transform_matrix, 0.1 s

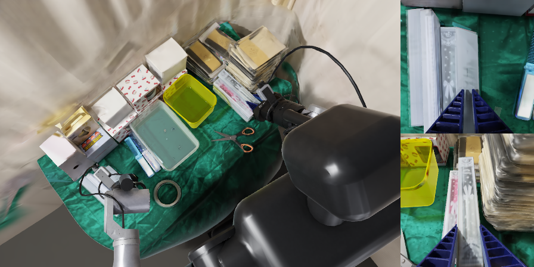R 369 -165 98, 77 20 -60, 25 -97 0, 33. L 343 401 37, 40 14 -91, 32 -95 0, 14. Camera 119 201 1145, 21 -13 -97, -51 -86 0
right matrix: 0.583 0.249 0.774 0.369 0.153 -0.968 0.197 -0.165 0.798 0.003 -0.602 0.098; gripper: 0.033
left matrix: 0.860 0.319 0.398 0.343 0.289 -0.948 0.135 0.401 0.420 -0.001 -0.907 0.037; gripper: 0.014

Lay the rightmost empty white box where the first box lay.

right matrix: 0.583 0.249 0.773 0.369 0.155 -0.968 0.195 -0.165 0.798 0.006 -0.603 0.098; gripper: 0.022
left matrix: 0.859 0.319 0.400 0.342 0.290 -0.948 0.133 0.401 0.422 0.001 -0.907 0.033; gripper: 0.013
